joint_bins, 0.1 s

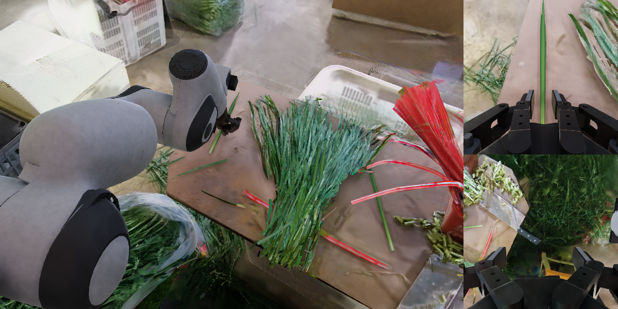R joints 1 -41 1 -154 0 113 46, 332 -297 310, 2 -1 -100, -100 -2 -2, 85. L joints -12 65 0 -64 0 153 -47, 836 128 26, 40 -8 -91, -19 -98 0, 24. Camera 153 3 764, 63 9 -77, 13 -99 0

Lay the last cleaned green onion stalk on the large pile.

128 128 128 128 128 128 128 255 128 128 128 128 128 128 128 72
